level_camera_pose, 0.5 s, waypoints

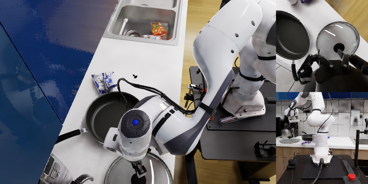R -21 777 259, -4 100 8, 47 9 -88, 75. Camera 898, 0 80 60, 100 0 0
R495694315496600508547509412075

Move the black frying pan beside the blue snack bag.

R496697343486597518562523425050
